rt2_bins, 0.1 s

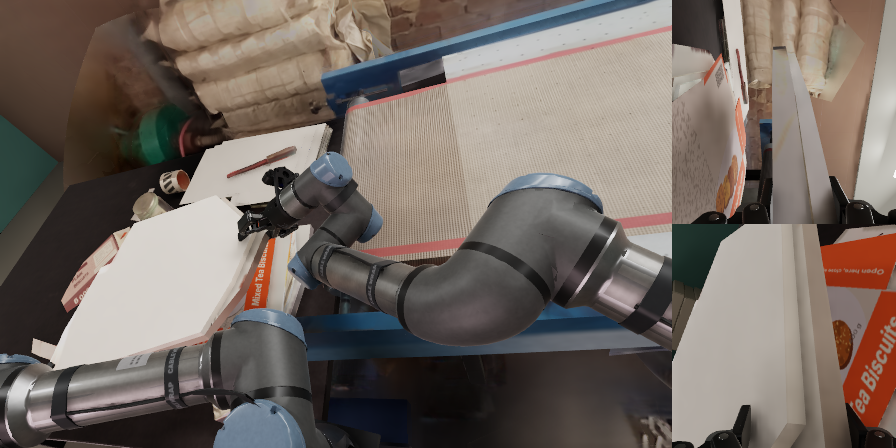R 431 613 246, -23 85 -48, 45 -34 -82, 64. L 44 1003 248, 98 -20 0, 0 1 100, 39. Camera -7 5 899, 53 44 -73, 26 -90 -35

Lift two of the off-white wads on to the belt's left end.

0 129 126 136 128 128 128 180 129 127 135 128 128 127 255
